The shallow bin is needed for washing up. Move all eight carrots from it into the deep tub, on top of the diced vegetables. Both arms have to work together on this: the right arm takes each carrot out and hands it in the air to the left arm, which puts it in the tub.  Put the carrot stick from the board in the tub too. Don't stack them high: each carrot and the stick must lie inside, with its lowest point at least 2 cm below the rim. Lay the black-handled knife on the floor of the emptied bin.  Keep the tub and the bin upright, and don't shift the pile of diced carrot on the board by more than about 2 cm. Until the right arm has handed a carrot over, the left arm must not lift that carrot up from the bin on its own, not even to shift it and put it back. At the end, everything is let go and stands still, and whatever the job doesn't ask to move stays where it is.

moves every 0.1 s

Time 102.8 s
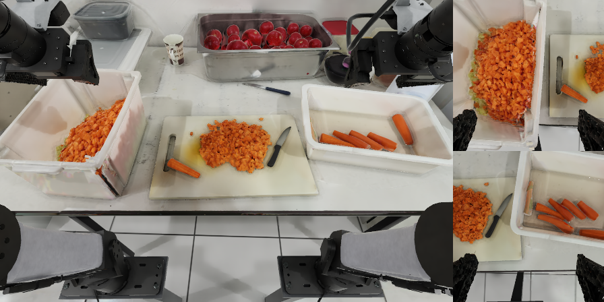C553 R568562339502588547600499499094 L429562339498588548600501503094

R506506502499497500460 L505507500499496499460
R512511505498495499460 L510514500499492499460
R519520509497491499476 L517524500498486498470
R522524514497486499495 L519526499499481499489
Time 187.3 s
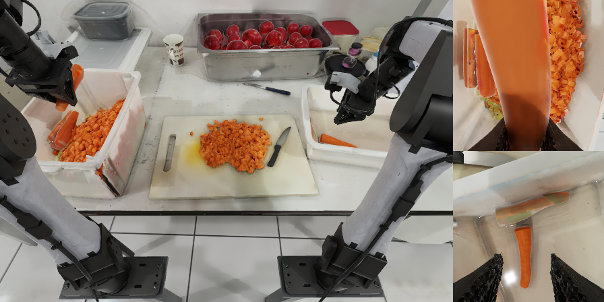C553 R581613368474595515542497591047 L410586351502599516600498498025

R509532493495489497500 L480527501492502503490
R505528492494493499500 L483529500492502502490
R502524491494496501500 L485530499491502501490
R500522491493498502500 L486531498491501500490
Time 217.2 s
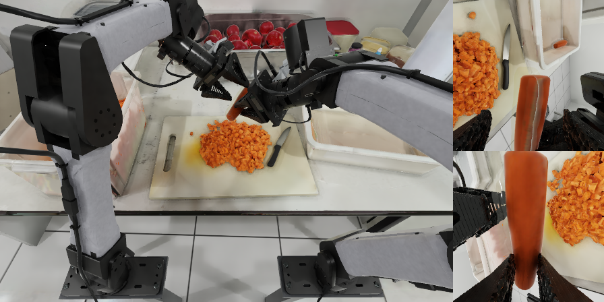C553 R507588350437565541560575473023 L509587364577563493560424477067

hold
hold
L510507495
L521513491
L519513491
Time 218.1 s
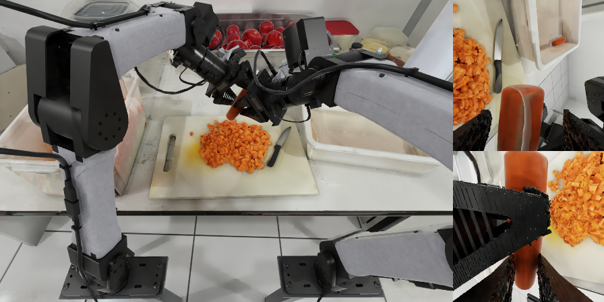C553 R507588351437565541560575474023 L516591361578562490559423476058

L494500499501498502460
R501502499 L494499499502498502460
L496493499502499500469
L497493499502499500470
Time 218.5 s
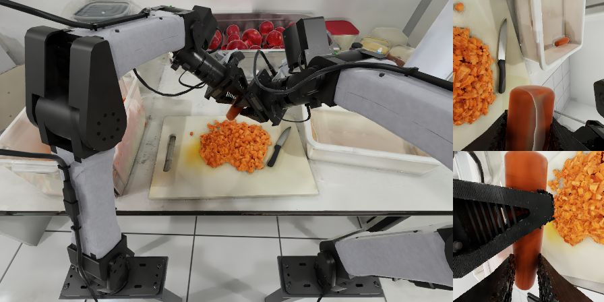C553 R507588351436565541560575474023 L515593361577563491560423476031

L497493499501499500470
R501502500500501499524 L498494499
R502503500500501499524 L499495499
R502503500500502499519 L500495498500500499472
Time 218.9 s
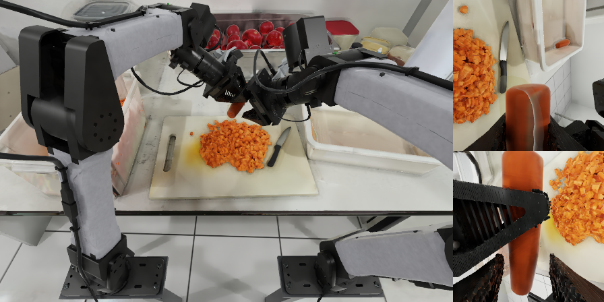C553 R507588350436565541560576474045 L514591362577564493561424477029

R502503500 L501497498500501499472
R502503500 L501500498500501499472
R502502500 L502501498
R510493496 L493500499500500502490
R518484493 L484498499501498505490
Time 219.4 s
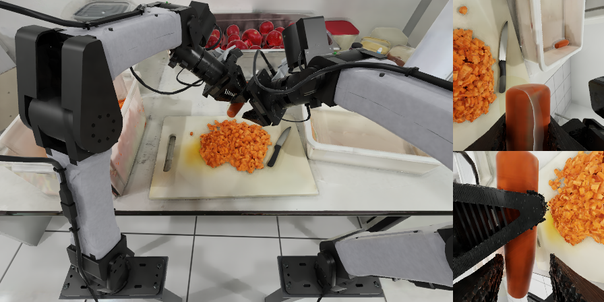C553 R507588350436565541560576474045 L514591361577564493561424477029

R530481491498503498500 L470496500503496510490
R539481489495505497500 L458494501505495514490
R541489489492506495500 L451494501506494517490
R541500487489507494500 L449495501506495518490
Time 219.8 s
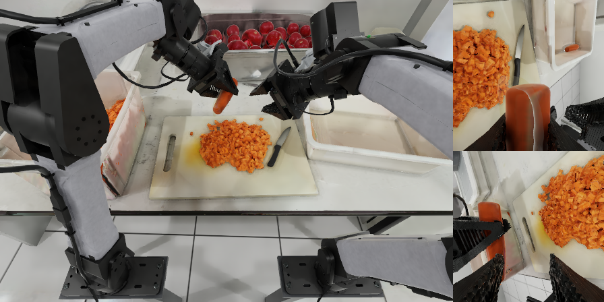C553 R519583351443568545561573467045 L503588362571571500569431479029

R541508486487508493500 L449496501505495519490
R543510487486510492500 L448495502506495520490
R544510489487511491500 L448494502506495520490
R545510490486511490500 L448492501506495520490
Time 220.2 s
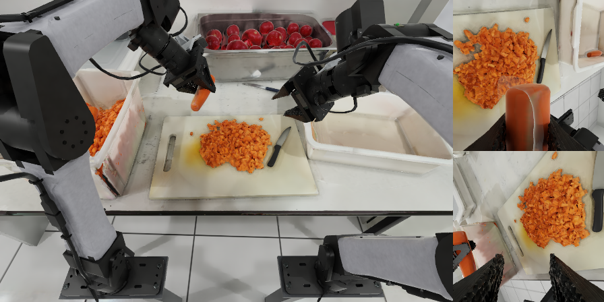C553 R532585349453576545561565454045 L489587363558581508581444482029

R546513491485511490500 L447491501506496520490
R546515491484511490500 L447492501506496520490
R546517490484511491500 L446493500506495521490
R545516489484511491500 L446493500505495521490
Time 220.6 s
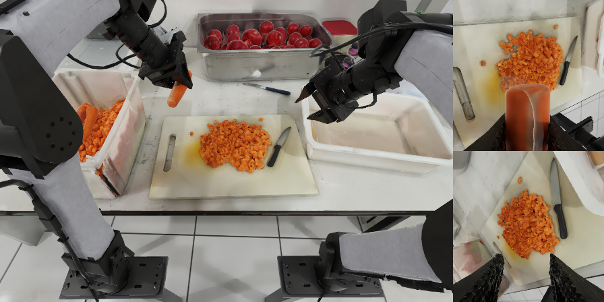C553 R547588350466584542559554440045 L475584364544588516589458485029

R545515489484512491500 L446492500505495521490
R545514489484512491500 L445491502505495521490
R545514488484512491500 L445491501505495521490
R545514488484512491500 L445491501505495522490
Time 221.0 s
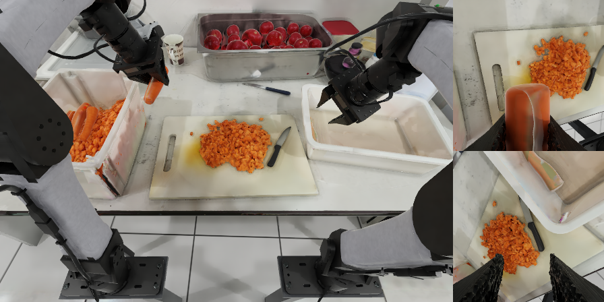C553 R559591350478590538555543429045 L462582365531592522595471490029

R545514488484512491500 L444491500505496521490
R545514488484512492500 L444491500505496520490
R546513487483513492500 L443493501504497518490
R546513487483513492500 L444494501503498516490
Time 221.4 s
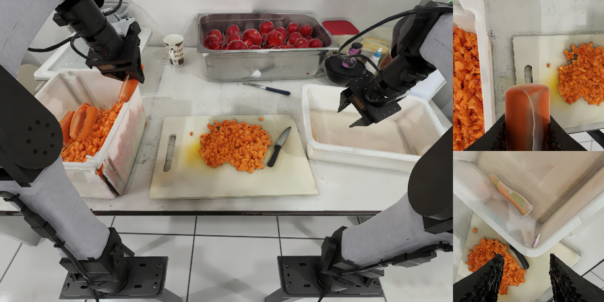C553 R575595350493595529547529417045 L446580365515595528599485495029

R545513486483513492500 L445497501502499514490
R545513485483513492500 L446498501501500512490
R545513484483514492500 L448503502501501511490
R545513484483515492500 L450508503501502510490
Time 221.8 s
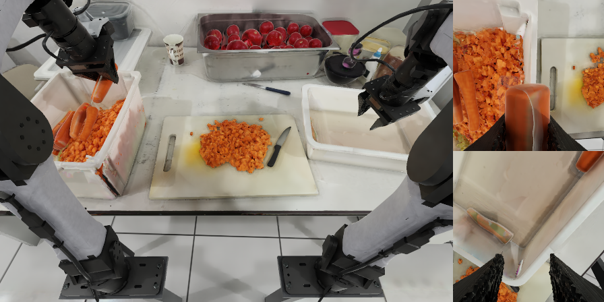C553 R589599350505598520539517409045 L431580364508595530600492499029

R545513484483515492500 L458521504501502509490
R545513484482516493500 L466534506500503508490
R545513483482516493500 L475543507500503507490
R544513482482516493500 L479541510503503507490
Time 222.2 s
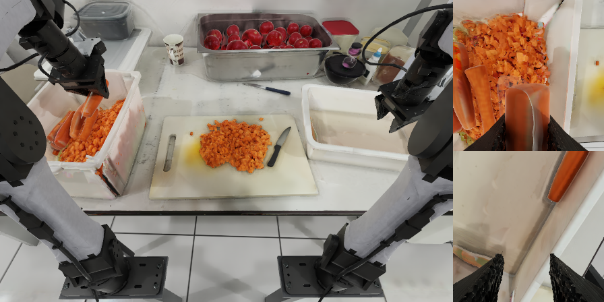C553 R604602350516598509527504404045 L423592362507596526600493499029

R543513480482517493500 L483524512505503507490
R543513480482517493500 L485507512506502507490
R544513480482517493500 L487496513507502507490
R543513479481517493500 L488496509505501506490
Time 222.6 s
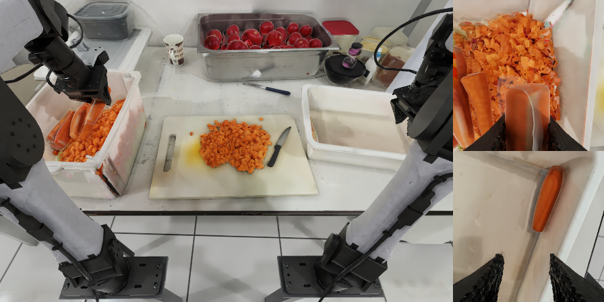C553 R618605351525597497513493401045 L422596364506596529600494497029

R543513478481517493500 L489498506503501506490
R542513477481517493500 L489501504501500506490
R527511476483513496500 L491501503500500505490
R522512475484512497500 L493502502500500503490
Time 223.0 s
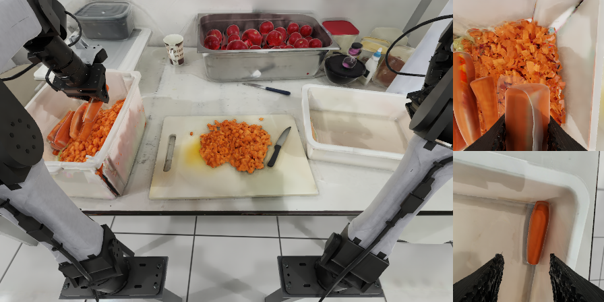C553 R630608351532594486500485401045 L420595365504595531600497497029

R519513475484511498500 L496502501
R521513478485511497500 L498502501
R515513477486510499500 L500502500
R509515476486508500500 L501502500
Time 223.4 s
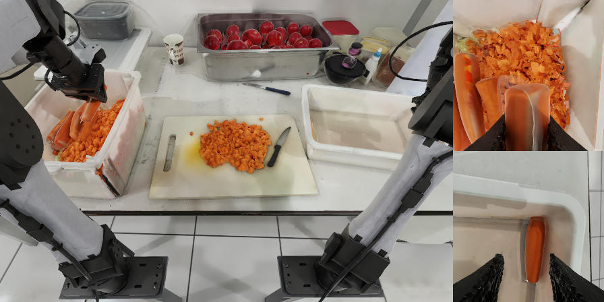C553 R637612350535591478491480402045 L419595365502595531600499497029

R504514477487507501500 L501502500
R504515479488507501500 L501502500
R504515480489506501500 L501502500
R504515480489506501500 L501502500
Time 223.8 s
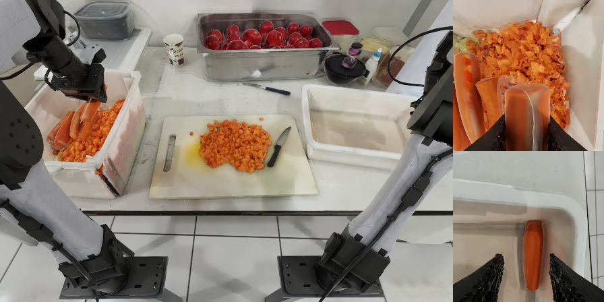C553 R638614349535590474488477403045 L419595365502595531600499497029

R504514480489506501500 L501502500
R504516481489506501500 L501502500
R504516481490506501500 L501502500
R504512482491505501500
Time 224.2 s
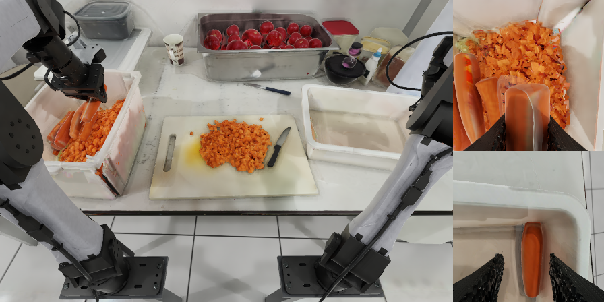C553 R639617348535589471486474404045 L419595365502595531600499497029

R503508483492504501500 L501502500
R502508483492504501500
R502508484492504501500
R502508484492503501500
R501508484492503501500
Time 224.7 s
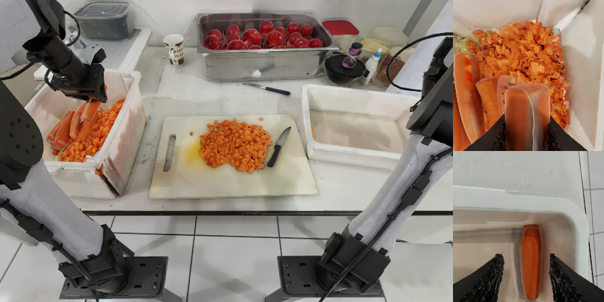C553 R640617347536588469484474405045 L419595365502595531600499497029

R500507485492503502500
R498506488494502502500
R497502491495501502500
R497498495
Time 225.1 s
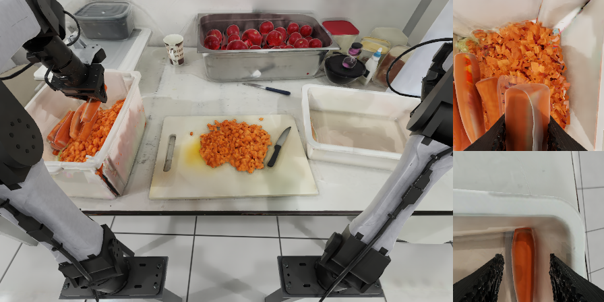C553 R640620344534587464482468407045 L419595365502595531600499497029

R498498497
R499498500
R500498501
R500498502
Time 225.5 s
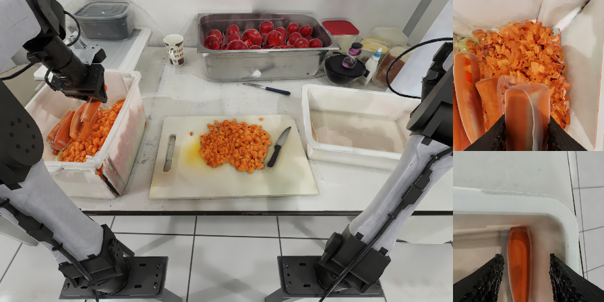C553 R639619343533587463482467407045 L419595365502595531600499497029

hold
hold
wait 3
R496501502496497497500 L500511500
R493502503491493494500 L500522500
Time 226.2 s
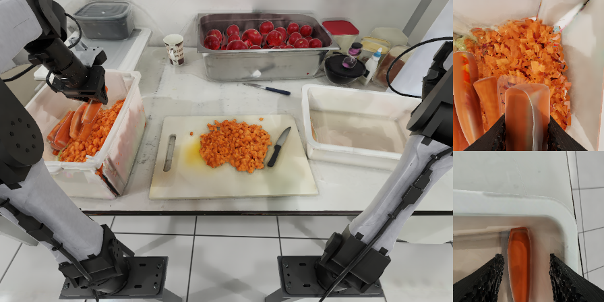C553 R640618343535586462482466408045 L419598365502596530600499497029

R490503502487491492500 L500524501
R486505503485489491500 L498517505
R490505501488492493500 L497510509505500502490
R497503499493495495500 L497510509505500502490
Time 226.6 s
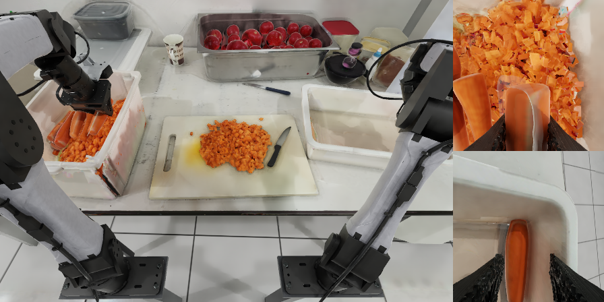C553 R636619345544578456489457411045 L420605363503596527600498497029

R502502497497498497500 L498507507504500502490
R502504497498499498500 L497507508504500501490
R501515496 L497507507
R501524495 L497507507
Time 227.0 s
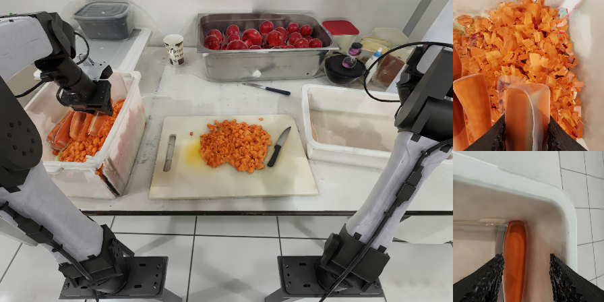C553 R635621344545576454489454412045 L420605363503596529600498497029

R501521497 L498507507
R503517501502499498500 L498507507
R504516502503499498500 L498507507
R502517500 L498507507
